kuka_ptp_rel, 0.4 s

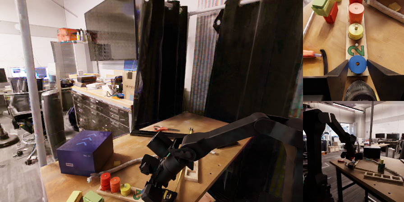R joints 13 96 63 -22 -3 -4, 412 105 42, 55 18 -81, 31 -95 0, 34. Camera 158 447 480, 54 -80 -25, -83 -56 -1

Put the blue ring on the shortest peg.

PTP_REL {A1 -0.04, A2 0.57, A3 -0.90, A4 1.46, A5 -0.03, A6 -0.04}
GRIP(30.5)
